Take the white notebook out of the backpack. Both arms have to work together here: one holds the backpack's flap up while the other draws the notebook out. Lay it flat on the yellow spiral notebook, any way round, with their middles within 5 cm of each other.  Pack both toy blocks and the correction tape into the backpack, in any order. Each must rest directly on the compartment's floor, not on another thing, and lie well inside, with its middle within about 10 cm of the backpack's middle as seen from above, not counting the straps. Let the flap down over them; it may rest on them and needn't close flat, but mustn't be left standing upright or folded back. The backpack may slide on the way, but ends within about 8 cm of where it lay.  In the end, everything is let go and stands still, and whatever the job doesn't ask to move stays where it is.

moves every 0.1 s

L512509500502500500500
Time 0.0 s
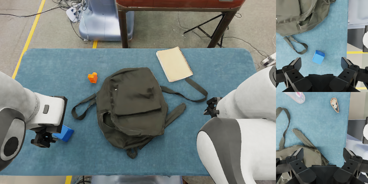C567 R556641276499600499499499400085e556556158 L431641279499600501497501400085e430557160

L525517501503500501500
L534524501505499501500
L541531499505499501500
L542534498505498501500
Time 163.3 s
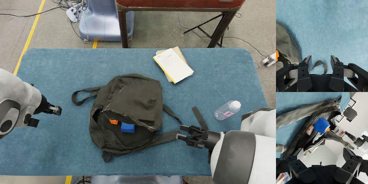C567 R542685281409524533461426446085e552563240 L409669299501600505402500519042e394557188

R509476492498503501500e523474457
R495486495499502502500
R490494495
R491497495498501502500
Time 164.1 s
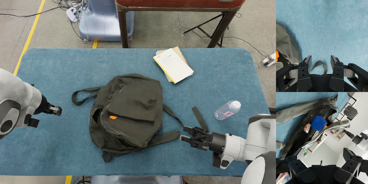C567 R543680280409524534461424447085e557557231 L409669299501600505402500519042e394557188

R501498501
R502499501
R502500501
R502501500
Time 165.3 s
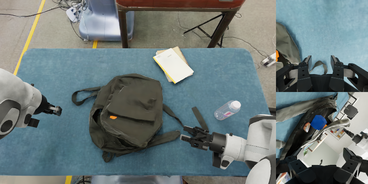C567 R543680280409523535461424448085e558557230 L409669299501600505402500519042e394557188

hold
hold
hold
hold
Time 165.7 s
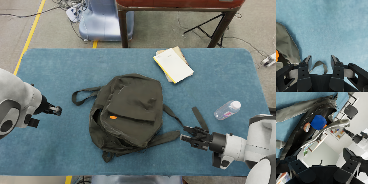C567 R543680280409523535461424448085e558557230 L409669299501600505402500519042e394557188

hold
hold
hold
hold
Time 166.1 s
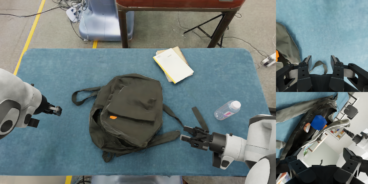C567 R543680280409524534461424448085e558557230 L409669299501600505402500519042e394557188

done
